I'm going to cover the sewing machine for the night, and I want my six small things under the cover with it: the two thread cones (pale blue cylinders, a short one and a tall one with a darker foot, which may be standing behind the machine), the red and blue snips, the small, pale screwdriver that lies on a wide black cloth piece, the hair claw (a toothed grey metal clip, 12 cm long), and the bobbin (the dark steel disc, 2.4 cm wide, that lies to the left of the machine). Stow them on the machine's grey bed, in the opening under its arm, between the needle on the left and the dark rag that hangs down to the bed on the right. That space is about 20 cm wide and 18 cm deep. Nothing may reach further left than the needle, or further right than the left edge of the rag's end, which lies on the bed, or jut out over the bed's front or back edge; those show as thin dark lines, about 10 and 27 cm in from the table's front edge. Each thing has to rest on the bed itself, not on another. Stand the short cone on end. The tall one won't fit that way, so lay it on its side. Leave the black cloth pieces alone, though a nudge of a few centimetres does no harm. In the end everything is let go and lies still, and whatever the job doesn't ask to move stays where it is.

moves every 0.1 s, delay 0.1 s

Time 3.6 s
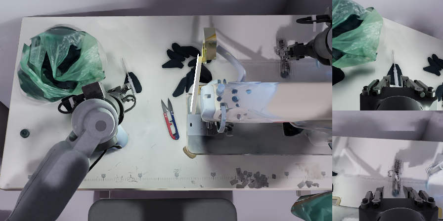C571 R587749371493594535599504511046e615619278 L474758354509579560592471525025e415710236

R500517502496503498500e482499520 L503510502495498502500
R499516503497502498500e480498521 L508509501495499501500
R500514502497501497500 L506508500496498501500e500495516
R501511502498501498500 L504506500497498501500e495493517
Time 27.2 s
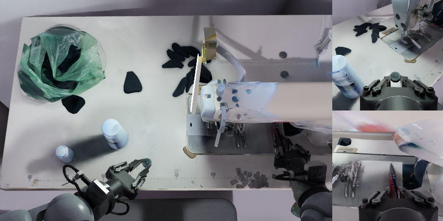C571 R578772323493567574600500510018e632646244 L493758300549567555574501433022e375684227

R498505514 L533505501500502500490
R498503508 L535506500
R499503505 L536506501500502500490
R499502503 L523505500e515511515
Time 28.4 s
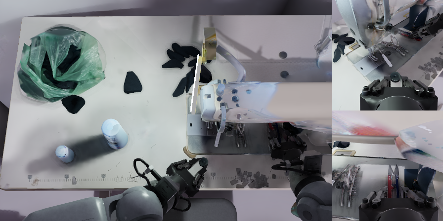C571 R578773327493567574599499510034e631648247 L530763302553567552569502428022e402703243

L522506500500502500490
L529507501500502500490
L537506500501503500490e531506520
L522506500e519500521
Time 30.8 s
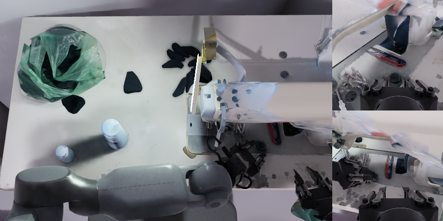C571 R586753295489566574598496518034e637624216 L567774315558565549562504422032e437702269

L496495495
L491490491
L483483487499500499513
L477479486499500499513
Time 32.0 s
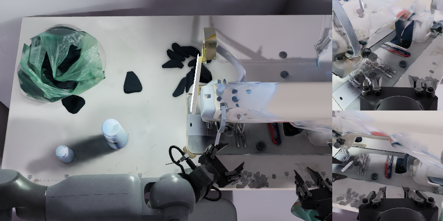C571 R586753294489567574598496518034e637624216 L542760306557564551564504423070e412696266

L479492494
L479493494500499499500
L471492495500499498500
L463492494500498499500
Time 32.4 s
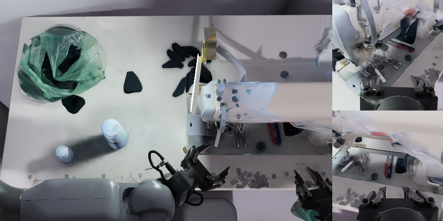C571 R586753294489567574598496518034e637624216 L531757304558563552565503424072e401692264

L478494495
L479494496501498498500
L471495497501497497500
L462498495500497498500
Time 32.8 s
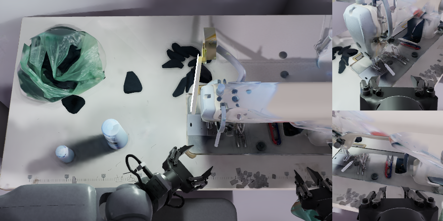C571 R586753294489567574598496518034e637624216 L522754303557561554567504426072e392688261

L478497495
L477497496500498499500
L471495496501497498500
L461497496501496498500
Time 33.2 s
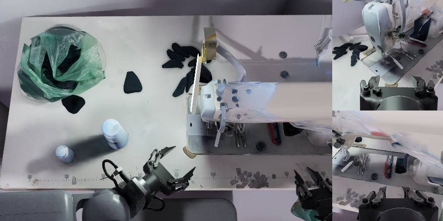C571 R586753294489567574598496518034e637624216 L511753303557559557569503428072e383682255

L477498495e482489483
L477498497499498499500e483489482
L471495498500497498500
L461496499501495498500
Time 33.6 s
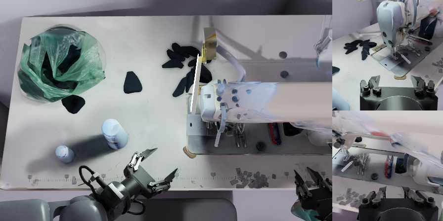C571 R586753294489567574598496518034e637624216 L497751302556557561572503431072e374675247

L477498497500497498500
L477498498500498498500
L471495501501497498500
L461497502500496499500
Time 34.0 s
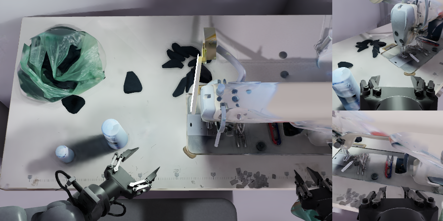C571 R586753294489567574598496518034e637624216 L486749302554554564575502434072e367667241

L479498499
L478498505500498499500
L473495511500498498500
L465496515500497499500
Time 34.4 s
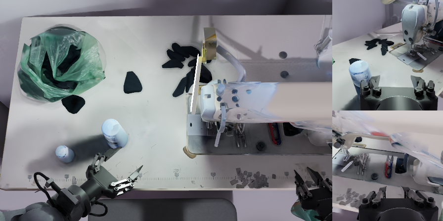C571 R586753294489567574598496518034e637624216 L476748303555553565576500435072e363660236

L477496512501497499500e494488488
L482497510e496492490
L484498509
L482498511
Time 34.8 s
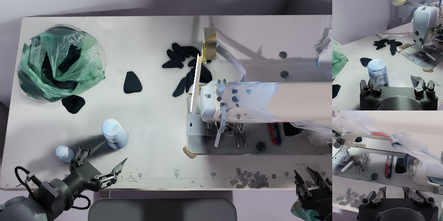C571 R586753294489567574598496518034e637624216 L469746307554552566577500436072e360655232

L486497509500498499500
L488497508
L490498507
L491498507
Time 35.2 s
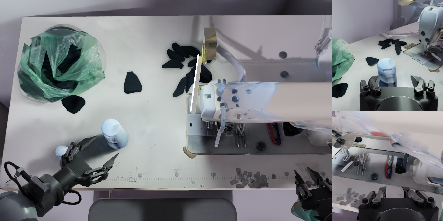C571 R586753294489567574598496518034e637624216 L464746309554552566578500437072e359651231

L492498506501498499500
L492498505
L492499504
L493500504
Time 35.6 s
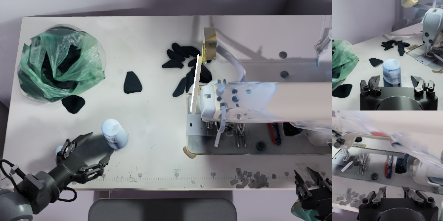C571 R586753294489567574598496518034e637624216 L461745311554551567578500438072e359650230

L496499503
L497499503
L498499502
L499499502
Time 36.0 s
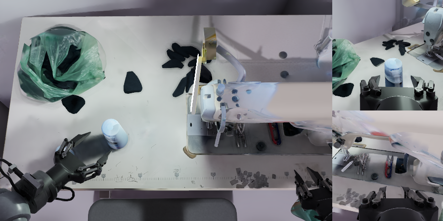C571 R586753294489567574598496518034e637624216 L461745311553551567578500438072e359650230

L499499502
L499499502
hold
hold
hold
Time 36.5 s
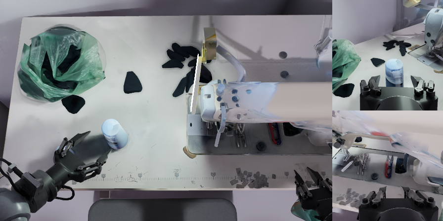C571 R586753294489567574598496518034e637624216 L460745312553551568579500438072e359650230

L502503503
L504505506
L509509512
L512513517
L512512518
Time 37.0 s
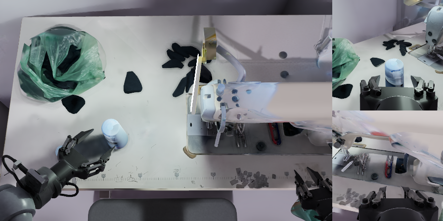C571 R586753294489567574598496518034e637624216 L463748315553551568579499438072e360653232

L510511516
L507508512
L505505508
L502503504500500500460
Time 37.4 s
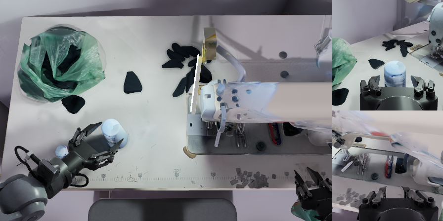C571 R586753294489567574598496518034e637624216 L467752320553551568579500438072e363659237

L501501502500500500460
L500500501500500500460
L501499501500500500460
L501500501500500500460
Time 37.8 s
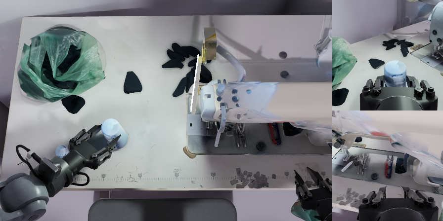C571 R586753294489567574598496518034e637624216 L467752321553551568579500439050e363660237

L501500501500500500460
L505495499
L509490497499502500490
R497498499501499500506 L517486493496503496490
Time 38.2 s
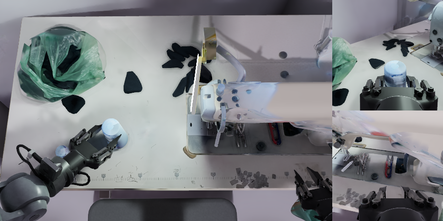C571 R586753294489567574598496518034e637624216 L468751320553552567578499438050e363660237

R494497498501498500506 L521484492493502494490
R489496494501496501509 L522490490489501491490
R485494492502494501506 L523493491486501489490
R483493490502494502509 L521498492485500489490
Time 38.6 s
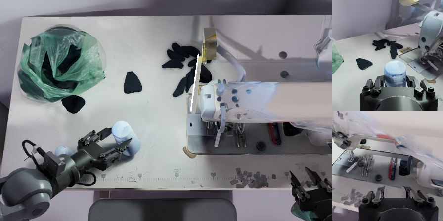C571 R582751293484564575597496524043e637623215 L477748316561555557576479438050e363660238

R482492489502494502506 L520498493486500489490e504510501
R482492489502493502509 L520499492486500489490e504511500
R482492489502493502506 L520500491485499489490
R483492490502494501509 L520500490485499489490
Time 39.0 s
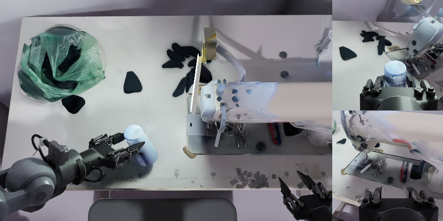C571 R574747289475561575594498533053e636622214 L485747313570555546571455446050e365663239

R481492490502494502506 L520500490485500489490
R481492490502493502509 L520501490485500489490
R482493489502493502506 L520501491485500489490
R482492490502494502509 L522502492484500489490
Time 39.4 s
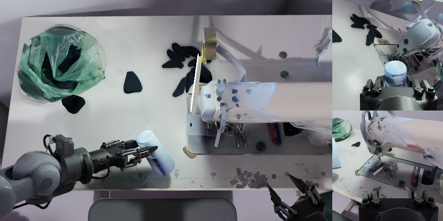C571 R567744285466557575591499542062e636621213 L494746309579551534561433459050e368668242

R481492489502493501506e499498492 L524504493484499489490
R481492490502493501509e499498492 L528505495485499489490
R483491492502494502506 L531506495485500489490
R481491492502494502509 L532506496484500488490e522529505
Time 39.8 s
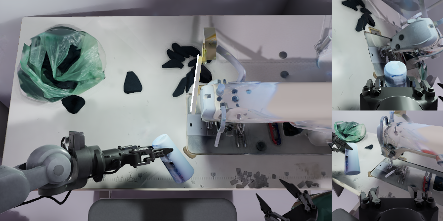C571 R560741282459555573587499549070e636620212 L503747307586545525551418474050e373674245

R482491491503493502506 L532507496484499489490e523530503
R482493491502493502507 L531508497484499489490
R483496492502494501500 L532506496484499489490
R483506499502496501500 L531507497485499489490
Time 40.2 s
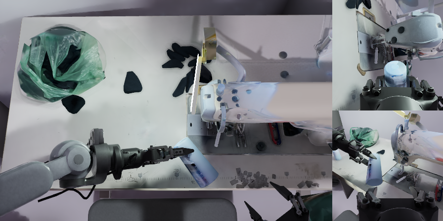C571 R553737278451551571582499557078e636621212 L517749305593534517535407494050e382685248

R481516505501497501500 L532507495485500489490
R481524511500497501500 L528508491488500492490
R484524512 L521507488492499495490
R487522511 L517505486494500497490
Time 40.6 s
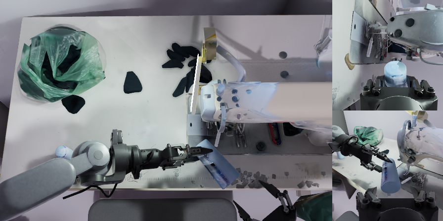C571 R547744281449550570580500560079e637630223 L530751303596523512522403512050e392693251

R490515507 L512503489497500498490
R492512506 L508501491
R494511506 L506502491e501499504
R494510506 L507501491e501498506
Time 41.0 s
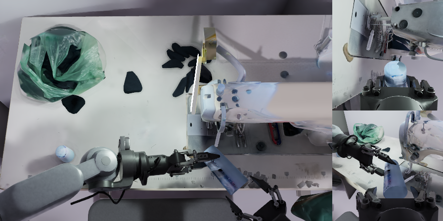C571 R544749284448550569580500560079e636636230 L533752301597522512520403515050e394695250

R495507505 L506498493
R496506505 L505497495
R497505504 L505498495499500499490
R497505504 L504499496
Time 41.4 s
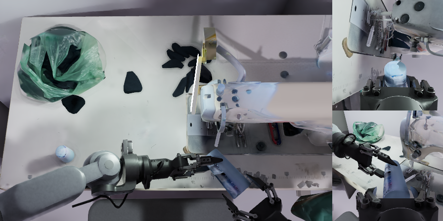C571 R542752286448550569580500560079e635640234 L535752299597522512520403515050e394695252

R497505504 L502499496
R497505504 L501500497
R498503503500500500460 L501500497e500497505
R499501502500500500460 L501500497e499497506
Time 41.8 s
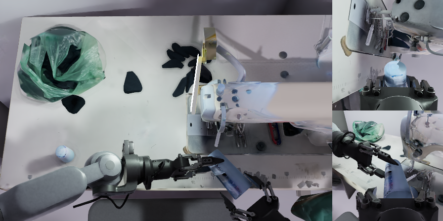C571 R542754287448550569580500560070e635642236 L535752298597522512520403516050e394695252

R499500501500500500460
R497499500500499500460 L501497501
R497499500500499500460 L501498501
R497500500500499500460 L501498500
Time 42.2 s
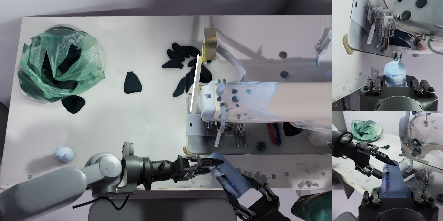C571 R542754287449550570580500560057e635642236 L535753298597522512520403516050e394694253

R497500499 L501498500
R497500499 L501498500
R497500499 L501498500
R497500499 L501498500
R497500499 L501498500
R497500499 L501498499
R497500499 L501498499500500499523
R498500499 L501498500500500499523
R498500499 L501499500500500499520
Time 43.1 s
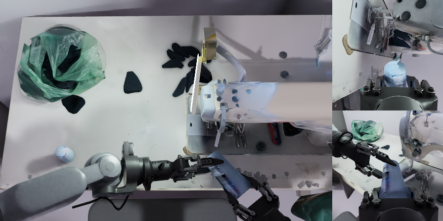C571 R541754287448550569579500561057e635642236 L535751298597520512518403516066e394694253

L499503499500500501506
L499504499
L499503500
L499502500
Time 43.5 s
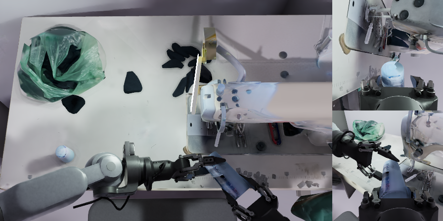C571 R541754287448550569580500561057e635642237 L535752298597521512519403515071e394694253

R503501502500503500490 L491498499
R504503503501506500490 L484494498
R505505503500509499490 L474491498501501501500
R506508502500511499490 L469488497502501501500
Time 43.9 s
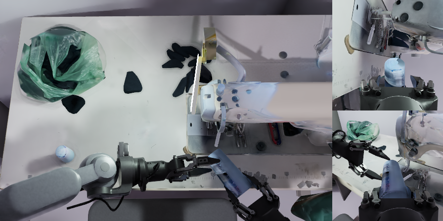C571 R544755288455550574585498553057e634645239 L529751297597522512520403515071e389691251

R504506502500510500490 L471489499503500501500
R504508502500512499490 L471492498507501504500
R509509506501516498490 L468495499510501507500
R501507502500510500490 L477497501507501505500
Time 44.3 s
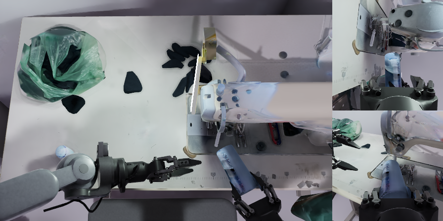C571 R548757291469550581592495538057e631652242 L518748296596526513525403509071e381684248

R500508502500511500490e491525502 L478497499509501505500
R511510506501517498490e489531499 L471498500513502508500
R514511509500516500490 L463500501514501510500
R518510513499513501490 L465498501514501510500
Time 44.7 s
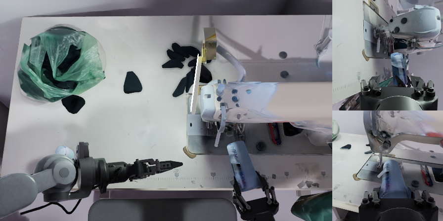C571 R552761293489550586599494516057e628661244 L504748297592535517537407491071e373675244

R526505521500509502490 L470499499512501508495
R527502525500505503490e509485488 L475499500511501507495e487485485
R533500527500504501490e512480485 L478499499510501506500e489488485
R532500529500504501490 L474500500510501507500
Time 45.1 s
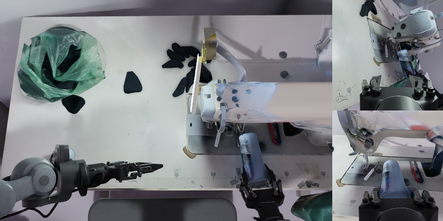C571 R560763300494551586600498507057e628661243 L494748297588542522546414477067e367668240

R526500532 L472500500511501508500
R519497531501502501490 L477500500509501506500
R512497533 L477500498509501506500
R504498537 L473501498511501508500
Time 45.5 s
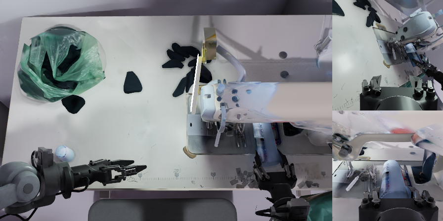C571 R569764312497553585600500504057e630656242 L483748297584547528554425463067e363660234

R501497532e499503500 L478501498508501506500
R499498532e498506500 L477500498508501506500
R501503533 L470501499512501509500
R501501525 L478502498508500507500
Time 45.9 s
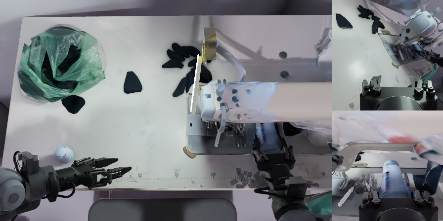C571 R569765324497553585600500504057e630657243 L471748298578552535562438452067e360653230

R499503519 L479501497508501506495
R500510514 L471501498512502508495
R500510511 L462504499513501510500
R500507507 L465504499512501509500
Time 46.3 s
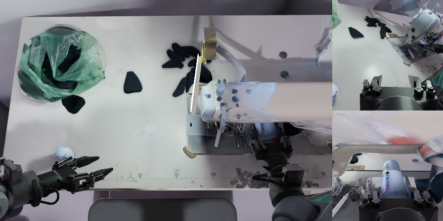C571 R568767330497552586600500504057e628659245 L460749298573554542568454443062e358646226

R500504503 L465507501512501509500
Re500504493 L465510502512501509500
R500500501501500500514e501504491 L464513503511500509500
R502500500500500500510 L464514504510500508500
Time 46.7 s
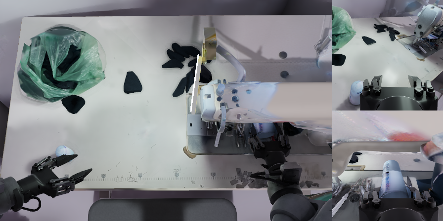C571 R567768331496551586600501504058e628661245 L446751299567555551571474435062e357641223

R503501499500500499509 L463515504510501508500
R503500500 L462516504511501509500
R501496494 L462516504511500509500
R501492487 L463515503510500509500
